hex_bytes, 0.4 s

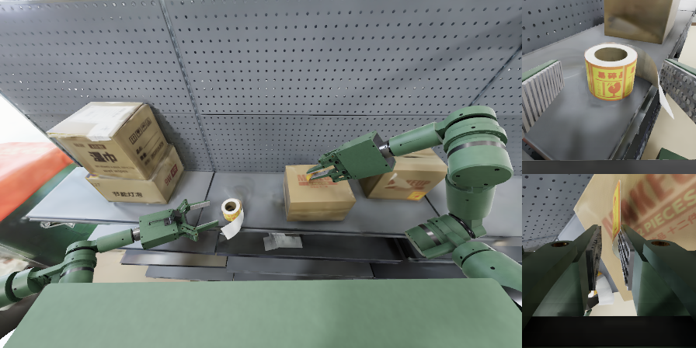R 162 429 391, -50 77 39, 61 64 -47, 15. L -180 545 321, 85 26 46, 48 0 -88, 82. Base. Head 0 49. Camera 609, -2 74 67, 100 2 0

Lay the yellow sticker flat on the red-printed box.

7FF82C7C68048007F3CD380080080080080080001D800800800800800
